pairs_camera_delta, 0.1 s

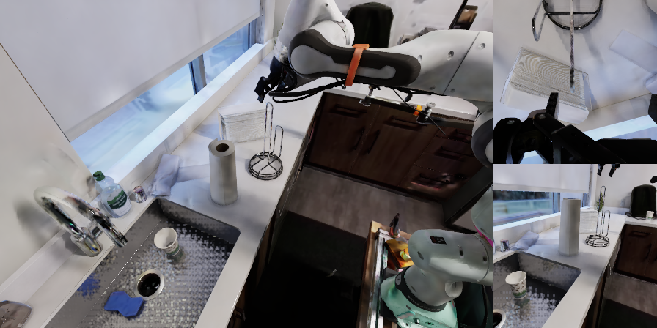R 81 -233 808, -21 46 86, -78 45 -43, 88. Camera 805, 0 -70 -71

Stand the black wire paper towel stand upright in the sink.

position x=+17 y=-17 z=+16 rotation rx=-3.2 ry=-0.6 rz=-2.9 grip=+1
